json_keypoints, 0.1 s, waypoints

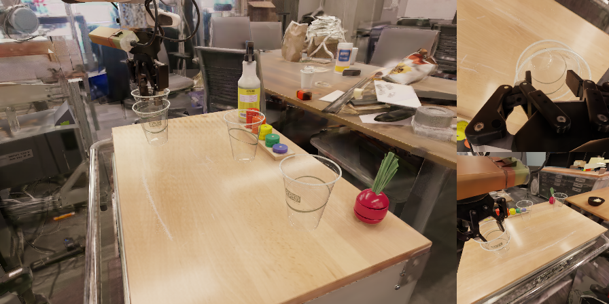R 596 294 124, -1 -2 -100, -1 100 -2, 54. Camera 207 -332 343, 65 61 -46, 68 -73 -2
{"arm": {"points": [597.2, 296.3, 243.6, 596.2, 257.3, 124.1, 595.2, 331.6, 123.0]}}

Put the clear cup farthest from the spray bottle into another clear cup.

{"arm": {"points": [602.2, 299.0, 227.9, 602.9, 261.1, 108.0, 602.3, 335.8, 107.7]}}
